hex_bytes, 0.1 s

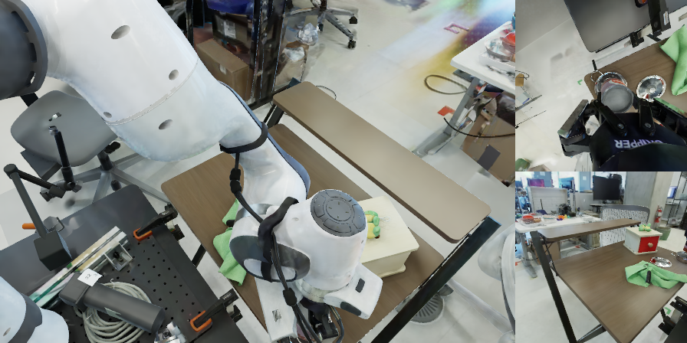R 100 710 260, 1 100 -1, -25 1 97, 65. Camera 806, 0 75 66, 100 0 0

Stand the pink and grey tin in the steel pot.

8037FD804800800800B65
